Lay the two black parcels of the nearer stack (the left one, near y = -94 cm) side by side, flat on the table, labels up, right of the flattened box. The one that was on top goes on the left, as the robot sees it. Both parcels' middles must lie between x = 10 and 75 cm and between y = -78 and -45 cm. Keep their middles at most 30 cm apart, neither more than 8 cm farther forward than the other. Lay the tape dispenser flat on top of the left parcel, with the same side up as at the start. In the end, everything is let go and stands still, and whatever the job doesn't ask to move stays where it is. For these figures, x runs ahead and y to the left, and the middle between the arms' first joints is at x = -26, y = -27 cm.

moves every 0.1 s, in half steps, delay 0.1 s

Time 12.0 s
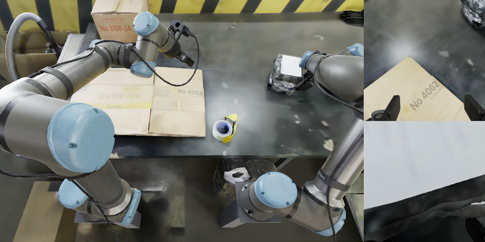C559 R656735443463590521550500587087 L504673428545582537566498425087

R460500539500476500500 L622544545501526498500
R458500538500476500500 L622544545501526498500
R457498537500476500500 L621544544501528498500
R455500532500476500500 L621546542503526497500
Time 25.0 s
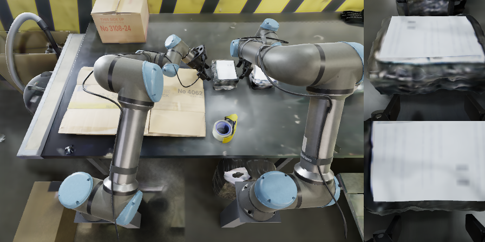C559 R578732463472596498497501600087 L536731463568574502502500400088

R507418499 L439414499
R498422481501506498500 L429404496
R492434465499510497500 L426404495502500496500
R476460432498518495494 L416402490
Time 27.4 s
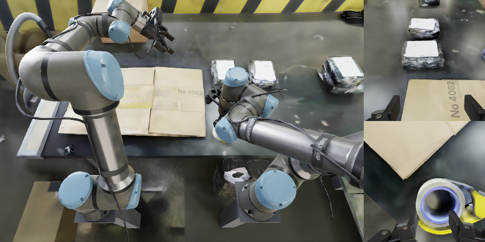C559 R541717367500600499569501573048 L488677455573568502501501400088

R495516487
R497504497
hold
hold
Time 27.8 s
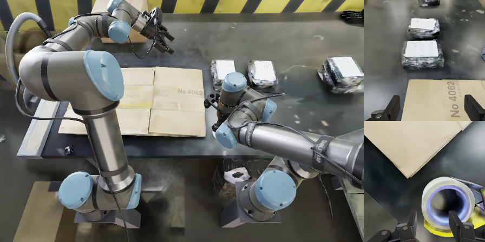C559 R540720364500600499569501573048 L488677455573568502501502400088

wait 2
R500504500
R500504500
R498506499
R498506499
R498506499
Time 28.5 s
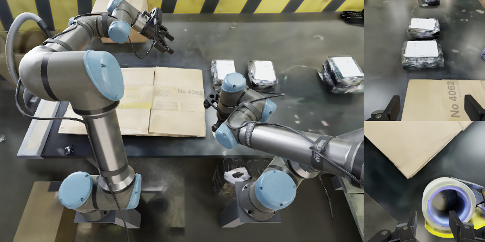C559 R540720364500600499569501573048 L488677455573568502501502400088

R498504499500502500500
R498504499
R498506499
R498506499
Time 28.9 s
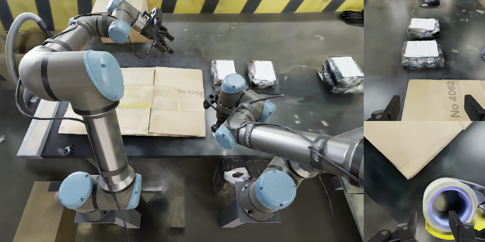C559 R540721364500600499569501572048 L488677455573568502501502400088

R498506499
R496506498503502499500
R498506499
R497504501
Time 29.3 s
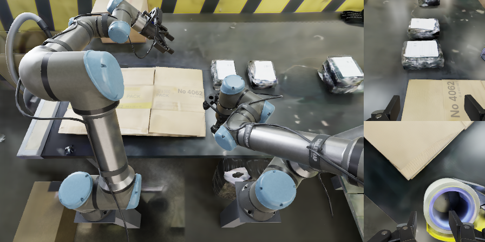C559 R539723364500600500570500572048 L488677455573568502501502400088

R497504501
R497504501
R498506499
R498504499
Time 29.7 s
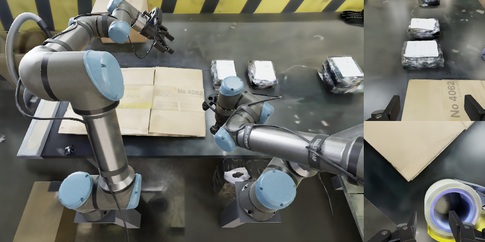C559 R539723364500600500570500572048 L488677455573568502501502400088

R498506499
R498504499500502500500
R498506499
R498506499
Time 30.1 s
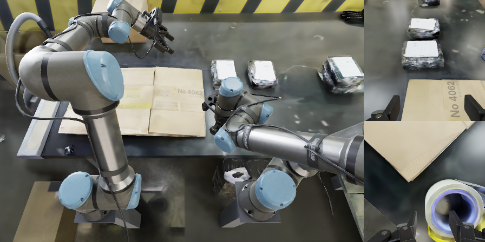C559 R539724364500600500570500571048 L488677455573568502501502400088

R497506501
R497506501
R498504499
R498504499
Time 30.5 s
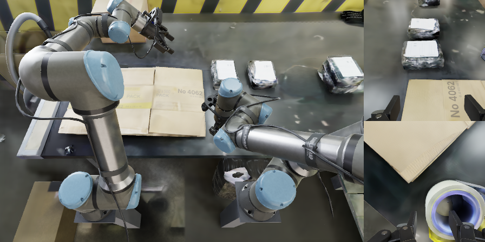C559 R538725364500600500571500571048 L488677455573568502501502400088

R498504499500502500500
R497506501
R498506499
R498504499
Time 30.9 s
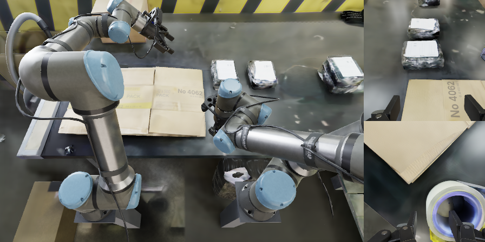C559 R538726364500600500571500570048 L488677455573568502501502400088

R498504499
R500504500
R500506500
R500506500
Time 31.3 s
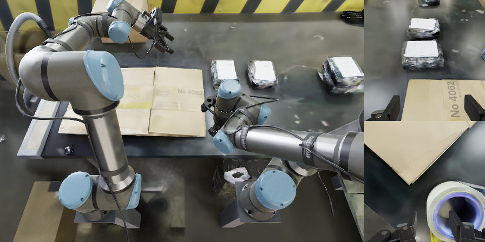C559 R538727364500600500571500570048 L488677455573568502501502400088

R500506500
R500506500
R500506500
R500506500
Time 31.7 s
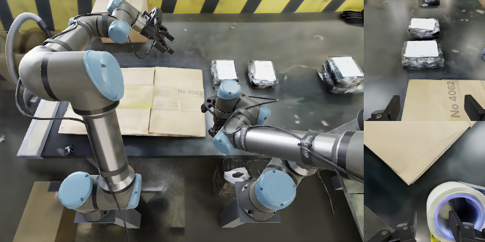C559 R538728364500600500571500570048 L488677455573568502501502400088

R500504500
R500506500
R500506500
R500506500
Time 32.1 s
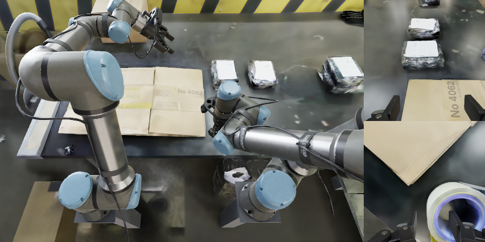C559 R538729364500600500571500570048 L488677455573568502501502400088

R500504500
R500506500
R500506500
R500506500
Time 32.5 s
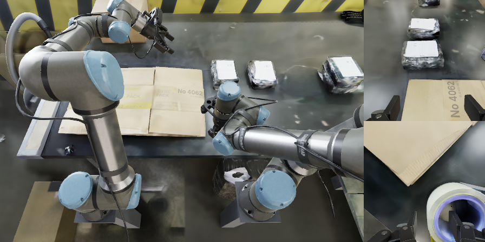C559 R538730364500600500571500570048 L488677455573568502501502400088

R500506500
R501506498
R501506498
R500506500
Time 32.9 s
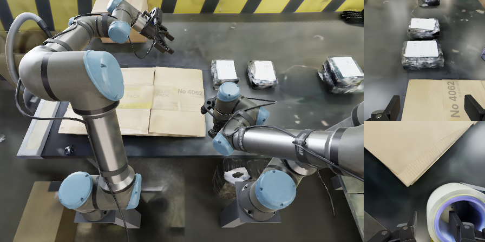C559 R538731364500600500571500570048 L488677455573568502501502400088

R500506500
R500506500
R500506500
R500506500
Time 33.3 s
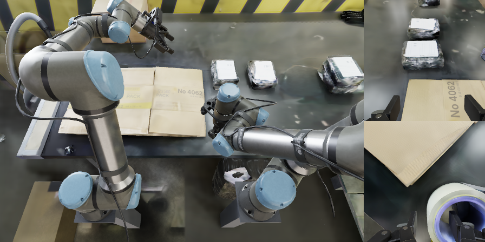C559 R538732364500600500571500570048 L488677455573568502501502400088

R500506500
R500504500
R500506500
R500506500
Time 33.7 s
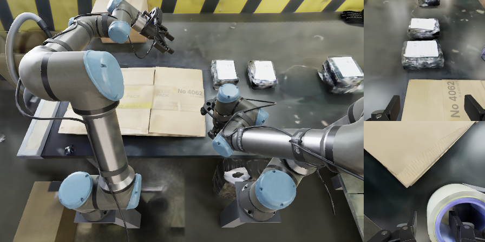C559 R538733364500600500571500570048 L488677455573568502501502400088

R500506500
hold
hold
hold
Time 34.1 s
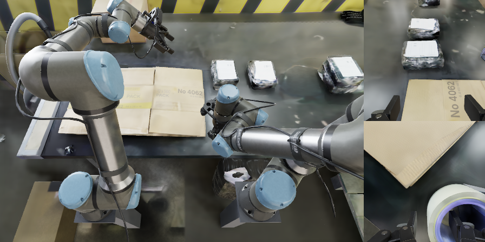C559 R538734364500600500571500570048 L488677455573568502501502400088

hold
R500498500500500500460
R500496500500500500460
R500496500500500500460
R499494502500500500466
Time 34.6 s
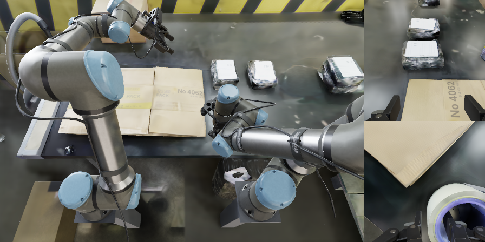C559 R538733364500600500571500570026 L488677455573568502501502400088

R499496502500500500481
R499496502500500500483
R499498502500500500483
R499498502500500500483
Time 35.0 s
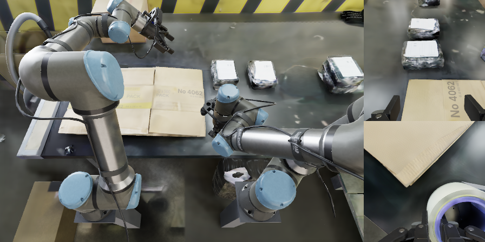C559 R538733364500600500571500570017 L488677455573568502501502400088

R499494502
R500492500
R500476500
R500462500
R497434501
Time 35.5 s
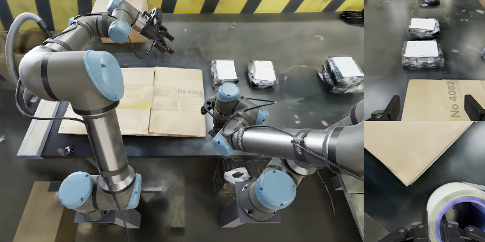C559 R538730364501600500571500570017 L488677455573568502501502400088

R500418500
R501410512502496501490
R505412522502494501490
R512436556500484500490
